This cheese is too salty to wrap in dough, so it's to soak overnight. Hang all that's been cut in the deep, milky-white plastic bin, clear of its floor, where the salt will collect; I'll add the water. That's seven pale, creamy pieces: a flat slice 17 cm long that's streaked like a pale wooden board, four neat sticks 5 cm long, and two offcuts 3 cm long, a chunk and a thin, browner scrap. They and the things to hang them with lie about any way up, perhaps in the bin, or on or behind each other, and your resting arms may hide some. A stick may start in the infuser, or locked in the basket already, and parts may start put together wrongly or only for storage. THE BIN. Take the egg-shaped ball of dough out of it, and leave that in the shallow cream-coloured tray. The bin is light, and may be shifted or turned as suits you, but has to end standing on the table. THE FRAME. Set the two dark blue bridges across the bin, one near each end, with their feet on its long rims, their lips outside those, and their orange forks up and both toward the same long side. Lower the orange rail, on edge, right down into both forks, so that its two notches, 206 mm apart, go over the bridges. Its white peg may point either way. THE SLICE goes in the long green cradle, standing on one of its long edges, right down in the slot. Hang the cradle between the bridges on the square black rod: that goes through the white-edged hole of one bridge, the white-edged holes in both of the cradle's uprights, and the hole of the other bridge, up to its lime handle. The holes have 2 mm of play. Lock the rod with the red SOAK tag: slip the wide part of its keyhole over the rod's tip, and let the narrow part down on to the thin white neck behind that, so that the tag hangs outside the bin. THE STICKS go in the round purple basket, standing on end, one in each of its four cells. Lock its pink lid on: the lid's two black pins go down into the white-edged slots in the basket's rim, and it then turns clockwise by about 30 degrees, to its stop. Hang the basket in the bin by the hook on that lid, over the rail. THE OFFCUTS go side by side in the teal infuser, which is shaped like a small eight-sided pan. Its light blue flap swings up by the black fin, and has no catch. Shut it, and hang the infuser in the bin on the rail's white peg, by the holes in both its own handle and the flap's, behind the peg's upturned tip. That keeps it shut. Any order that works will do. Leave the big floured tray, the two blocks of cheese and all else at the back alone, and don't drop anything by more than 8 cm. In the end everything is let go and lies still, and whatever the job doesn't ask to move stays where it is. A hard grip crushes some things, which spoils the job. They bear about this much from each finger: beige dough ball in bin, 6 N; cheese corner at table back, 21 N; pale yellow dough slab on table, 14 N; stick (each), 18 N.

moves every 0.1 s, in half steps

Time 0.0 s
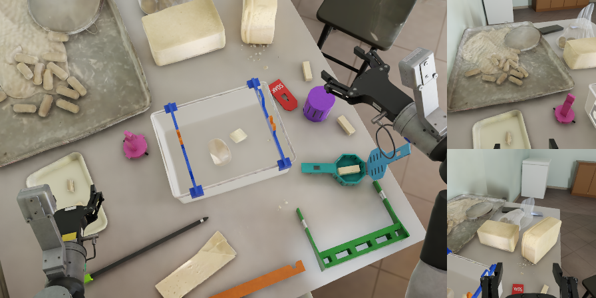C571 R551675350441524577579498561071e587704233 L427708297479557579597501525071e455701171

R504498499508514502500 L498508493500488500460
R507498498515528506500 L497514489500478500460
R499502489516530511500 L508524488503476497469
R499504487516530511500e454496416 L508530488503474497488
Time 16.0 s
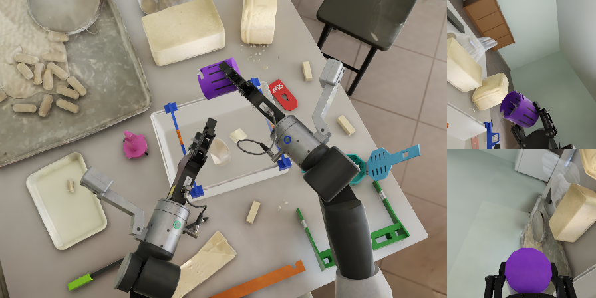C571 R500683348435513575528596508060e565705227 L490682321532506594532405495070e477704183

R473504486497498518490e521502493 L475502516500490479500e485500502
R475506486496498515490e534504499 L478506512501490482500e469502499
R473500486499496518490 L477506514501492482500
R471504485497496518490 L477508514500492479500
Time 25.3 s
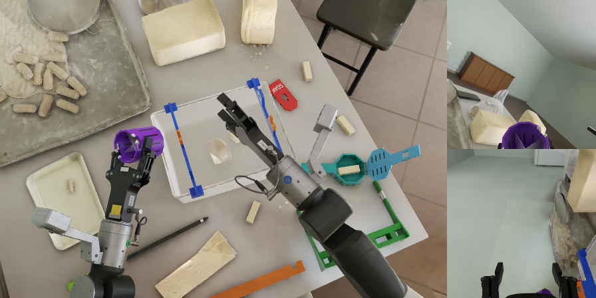C571 R498684332432496573499600504069e592702222 L459692316518491598583448479060e462702171

L493568440487510551500e507488448
L491576437482510547500e506486450
L489576437481510544500e506484452
L491580437478510541500e505484454
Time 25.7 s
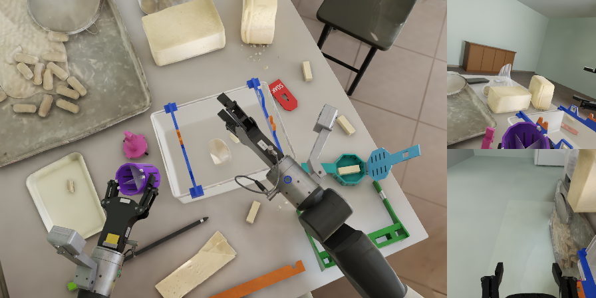C571 R498684332432496573499600504069e592702222 L457707304526510596595477477060e463699162

L487578438477510537500e505484460
L486572440478510533500e504484464
L483564443479508529500e503486468
L486556448481508524500e502486471
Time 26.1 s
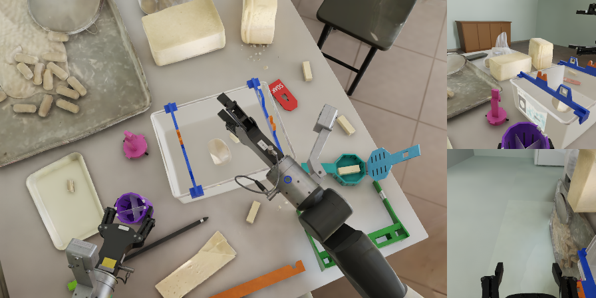C571 R498684332432496573499600504069e592702222 L454721292527531591596496473060e464697155

L488544457484506518500e502488478
L491532466488504513500e503492484
L495518480494504507500e501494490
L500506492e499498496
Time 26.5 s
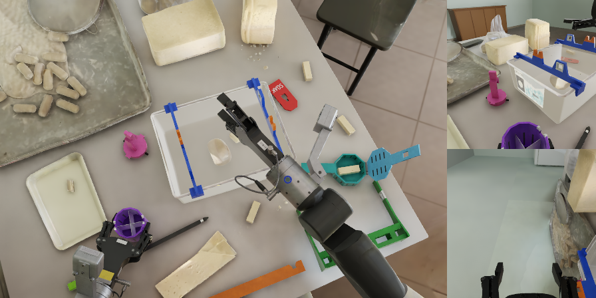C571 R498684332432496573499600504069e592702222 L452727287527539588596502470060e465695153

L501502496
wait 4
L500508500
L500514500
L500516500
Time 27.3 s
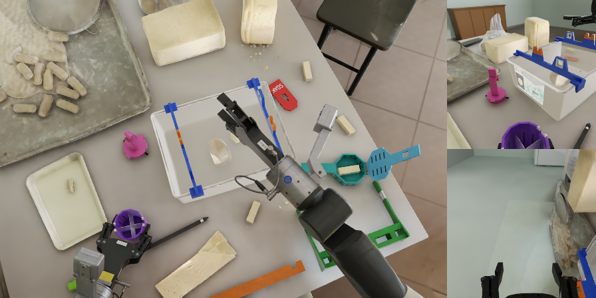C571 R498684332432496573499600504069e592702222 L452729286527540588595502470060e464695152

L502514501
L502514501
L502514501
L501508502
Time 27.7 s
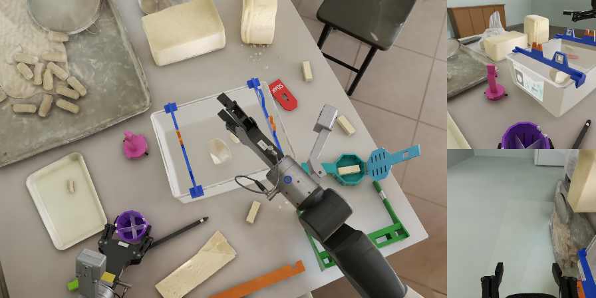C571 R498684332432496573499600504069e592702222 L452731286527540588595502470060e465695153

L501504502
hold
hold
hold
L499502502498500499514
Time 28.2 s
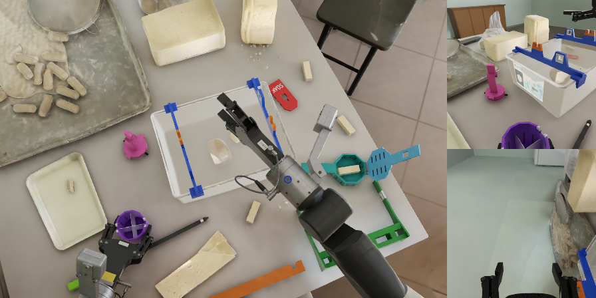C571 R498684332432496573499600504069e592702222 L452731286527540588595502470061e465695153

L500502500498500499512
L500500500500500500509
hold
hold
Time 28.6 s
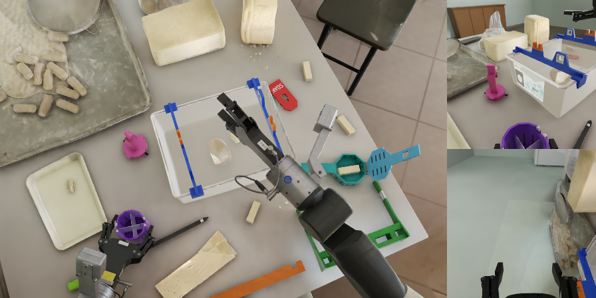C571 R498684332432496573499600504069e592702222 L452731287527540588595502470070e465695152

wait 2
L493490473
L484476447
L484480460
L478464475498496501500
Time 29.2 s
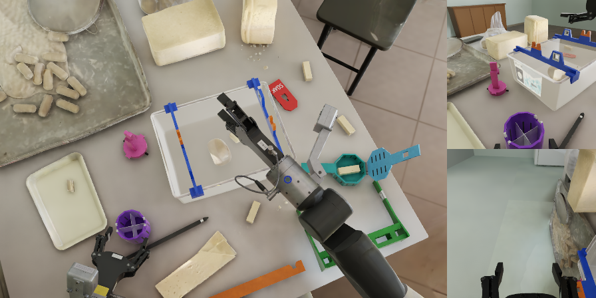C571 R498684332432496573499600504069e592702222 L450728280526541587596501471070e465692148

L469438478496492501500
L449422510491482502500
L438424540487476501500
L438438557491476504500
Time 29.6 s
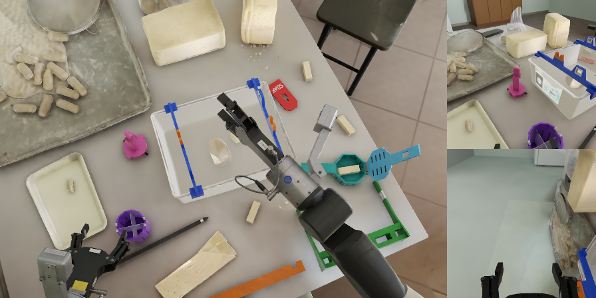C571 R498684332432496573499600504069e592702222 L440717282515549586599498484070e463694151

L440462557493478504500
L450478552491480502500
L450492550491480502500
L448502551491478502500
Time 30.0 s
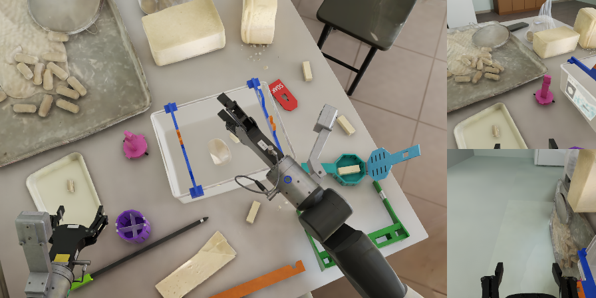C571 R498684332432496573499600504069e592702222 L428715292500556583600499500070e458699164

L448508550490480499500
L458524546492484500500
L461540541494484500500
L470548533494486498500
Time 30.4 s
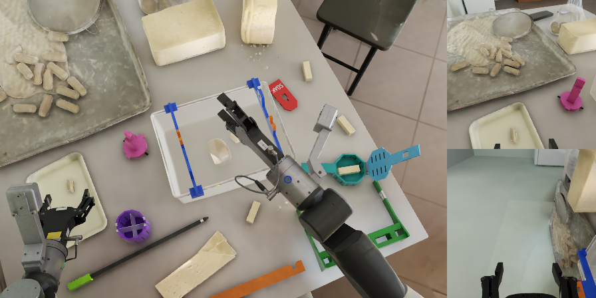C571 R498684332432496573499600504069e592702222 L419721299490561578599500513070e458702176

L481528522496492499500
L487526515498494499500
L488530511498494501500
L491532510
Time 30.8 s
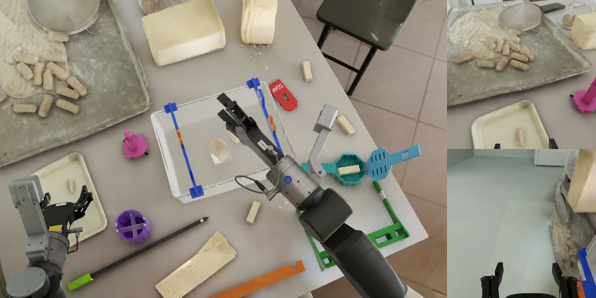C571 R498684332432496573499600504069e592702222 L416727302487563576599500517070e459703180

L493524510498498499500
L491518508
L494514507500498500500
L494512505
